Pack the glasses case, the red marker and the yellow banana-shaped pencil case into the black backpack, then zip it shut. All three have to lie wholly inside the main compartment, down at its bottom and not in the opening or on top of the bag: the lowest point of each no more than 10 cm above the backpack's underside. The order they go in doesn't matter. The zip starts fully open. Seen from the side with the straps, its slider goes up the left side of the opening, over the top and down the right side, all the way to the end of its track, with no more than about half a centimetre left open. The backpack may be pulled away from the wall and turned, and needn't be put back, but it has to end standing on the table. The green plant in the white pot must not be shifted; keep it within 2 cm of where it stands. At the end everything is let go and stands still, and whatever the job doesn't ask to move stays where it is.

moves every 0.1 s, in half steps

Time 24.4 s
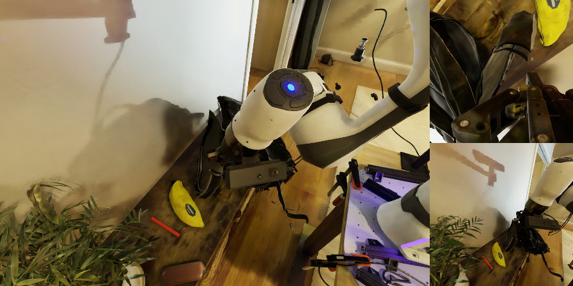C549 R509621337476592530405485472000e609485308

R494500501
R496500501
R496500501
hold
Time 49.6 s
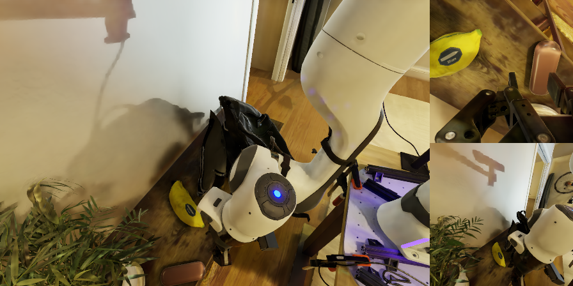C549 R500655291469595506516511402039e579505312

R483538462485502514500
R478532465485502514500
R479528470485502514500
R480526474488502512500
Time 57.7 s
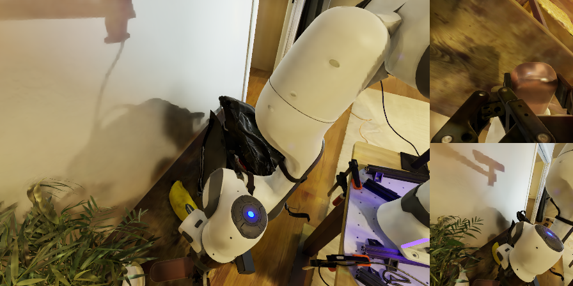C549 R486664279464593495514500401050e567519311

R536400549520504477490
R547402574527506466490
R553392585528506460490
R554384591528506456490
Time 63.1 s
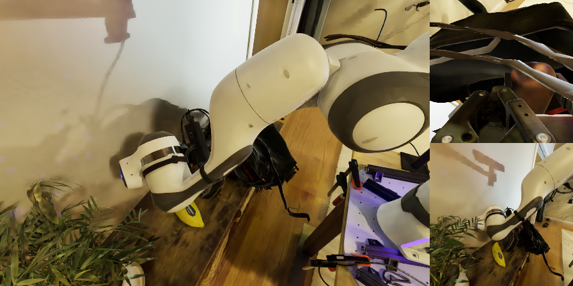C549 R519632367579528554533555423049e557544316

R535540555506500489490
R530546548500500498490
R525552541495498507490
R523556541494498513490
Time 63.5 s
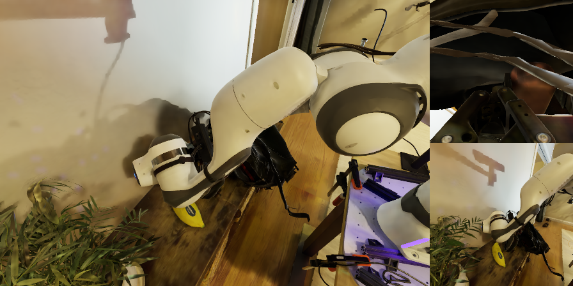C549 R523638373581525553533555423049e557548318

R525560539491498517490
R530560536493498517490
R526548525495498515490
R525540519498498512490
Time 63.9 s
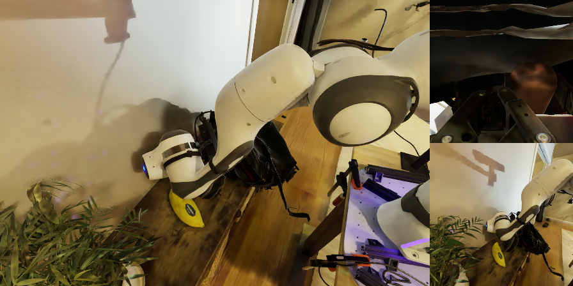C549 R526646378580531551530553421050e558548322

R522532512498498510490
R519530510500496510490
R515524507500496510490
R515522507501498508490
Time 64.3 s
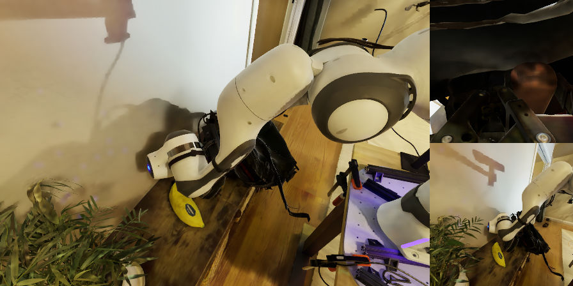C549 R528650379580533551530552420050e558548324

R515520509502498509490
R514520511502498509490
R514524513503498507490
R516526513503496507490
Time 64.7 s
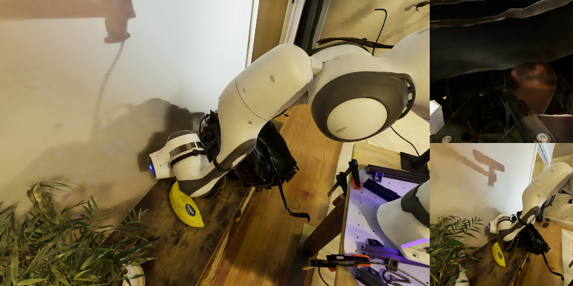C549 R529651380580533551529552420050e559548324

R514522513503496507490
R512520510503496507490
R510516510503498507490
R508514510503498507490
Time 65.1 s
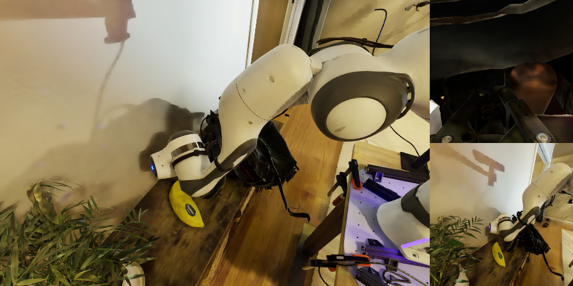C549 R530652380579534551529552420050e559548325

R508512510503498507490
R507510507503496505490
R504504503
hold
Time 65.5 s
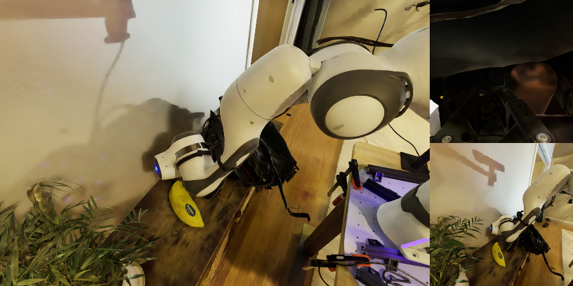C549 R531655382578534552529554421050e559548326

R497492495
R497490495
R497492495
R499496496
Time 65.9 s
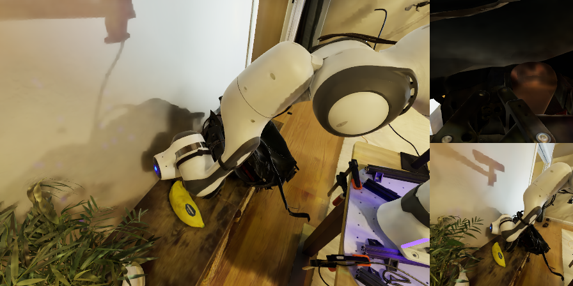C549 R530654381577535553529554421050e559546325

hold
hold
R504502501
R504502501
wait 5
R502502500500502500520
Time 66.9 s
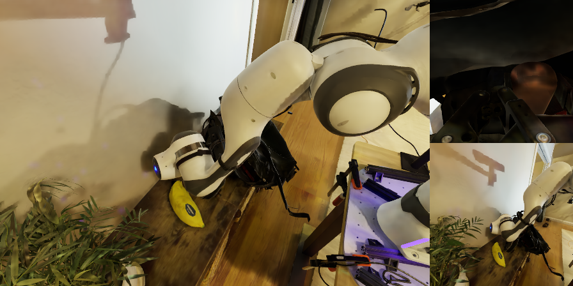C549 R530653381577535553529554421049e559546325

R502502500500502500520
R502502500500502500520
R500502500500502500514
R496500497500500500506
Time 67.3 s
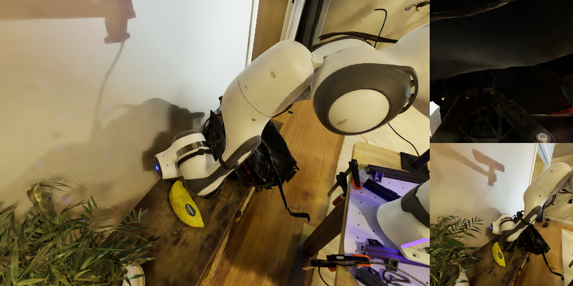C549 R532654382578535552529554421070e560546326

R492500497
R493500495
R494500497
R494500497
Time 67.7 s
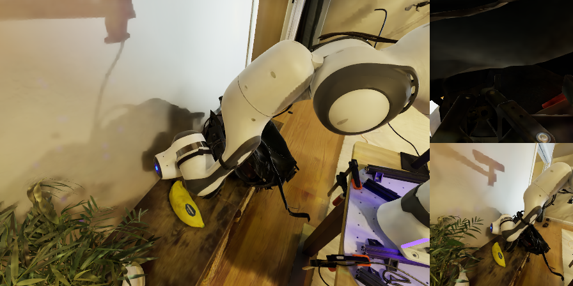C549 R531654381578535552529554421070e560546326

R496500499
R496498499
R496498499
hold
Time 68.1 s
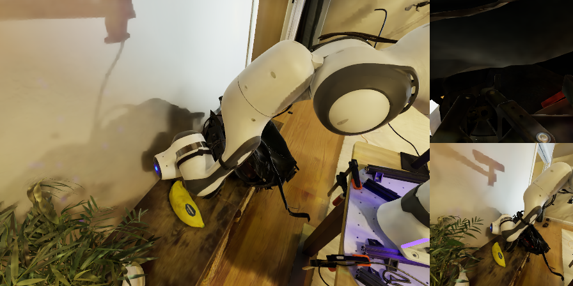C549 R531654381578535552529554421070e559546326

hold
R482474487
R466448473
R451428458
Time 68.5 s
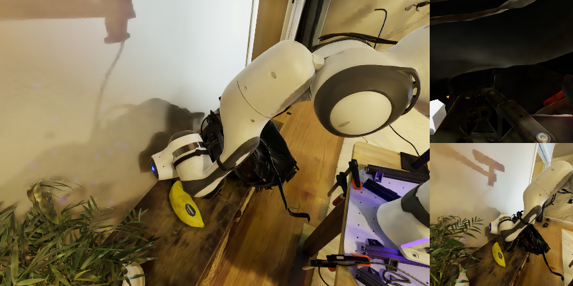C549 R528650380578534553529555422070e559546324

R443414447
R441412432493500503500
R444416427491500504500
R451430422488500512500
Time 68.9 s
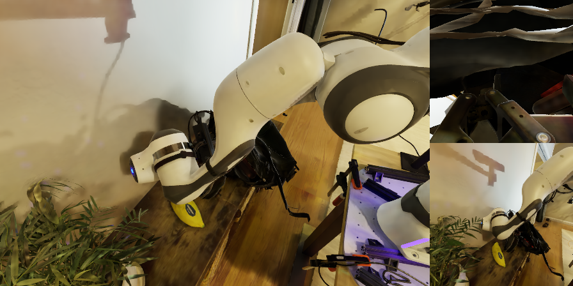C549 R519639370576536554528557422070e558542319

R460442421485498516500
R469454425485498517500
R473462424486498520500
R478468421488498522500
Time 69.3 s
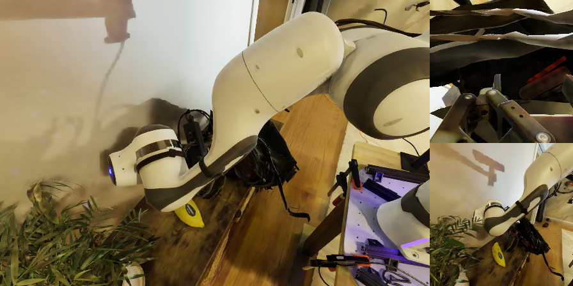C549 R511632358573545552524554419070e559536315

R480476423487498524500
R480488433492502533500
R482498446496506542500
R485508459499510549500
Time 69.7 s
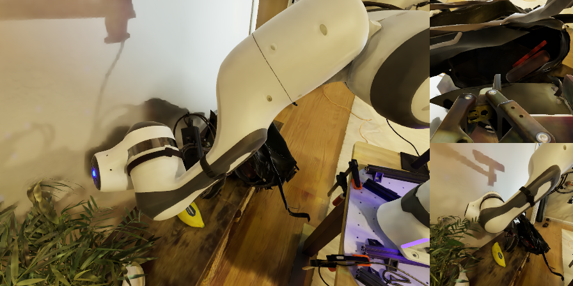C549 R506630348567555550516555418070e561530313

R490512464500514553500
R494516468502516555500
R496516469502516555500
R498516469502516555500
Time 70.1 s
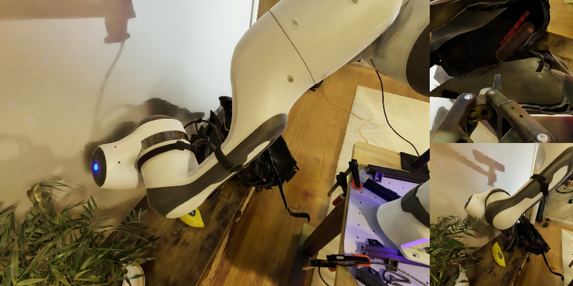C549 R501633342552571548493559420070e566521313

R498516467500516555500
R498516465500516555500
R498514465500516553500
R498514465500516553500
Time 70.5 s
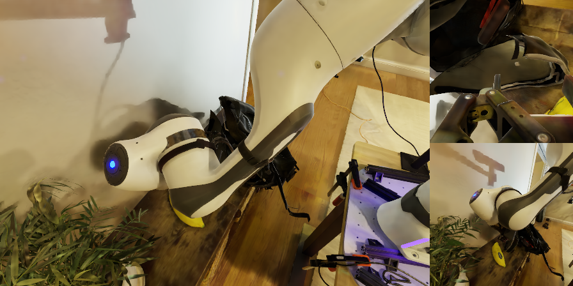C549 R497637337536582545470556423070e571514313

R496512469502516553500
R495512473504516556500
R495512475504514556500
R496514479504514554500
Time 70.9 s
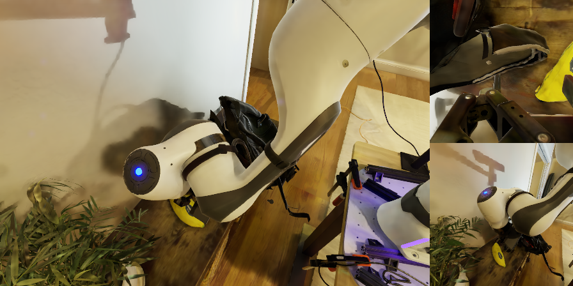C549 R493640331517588545449547428070e575509312

R498514479504514554500
R494522477504514554500
R491530470504514554500
R490544466504514554500
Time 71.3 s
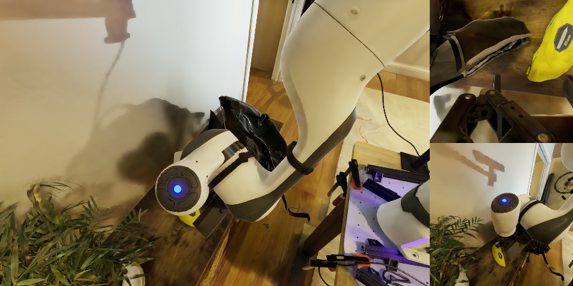C549 R489645328497588548432533434070e576507310

R488558463504514554500
R488566465503514549500
R490568468500512543500
R491562472498508534500
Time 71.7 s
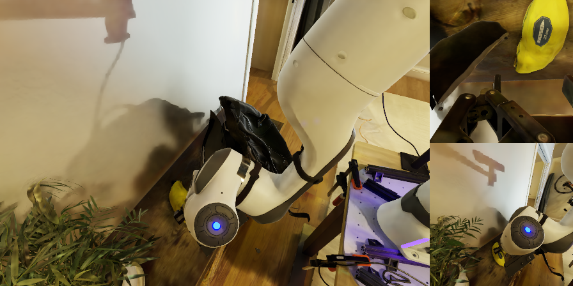C549 R487654323479583552421517441070e573510305

R493544482496504522500
R490534486496504520500
R488528490497502518500
R488526488497502518500
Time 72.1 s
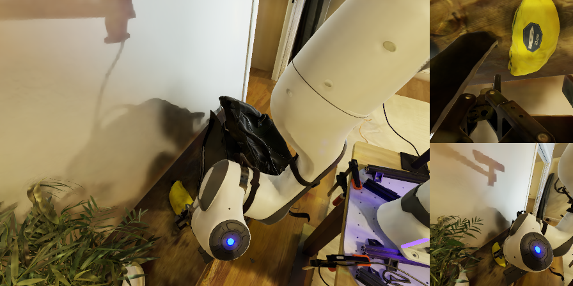C549 R486658322473580554417509444070e570513303

R490528486497500514500
R492528486498500512500
R492526486498500512500
R494526489498500510500
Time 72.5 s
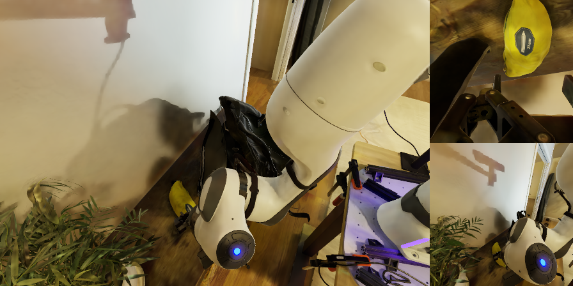C549 R484661320468577555416503446070e568516301

R496524491498500510500
R497518495499498506500
R498512498
R500508500
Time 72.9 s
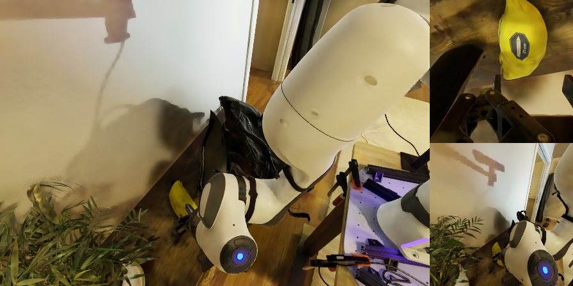C549 R484663319466576555415500447070e567517300

R502506500
R504506501
R504506499
R505506495
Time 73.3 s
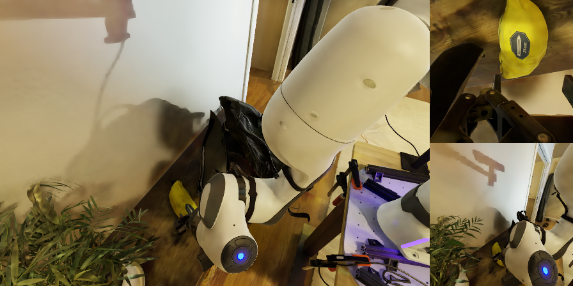C549 R484664320465576555416501446070e567518299

R503504494
R503502496
hold
hold
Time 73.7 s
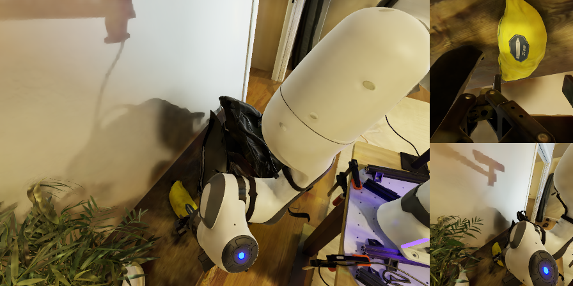C549 R484664319465576554416500446070e567518299

hold
hold
hold
R496524509500500500518
R490548521500502500518
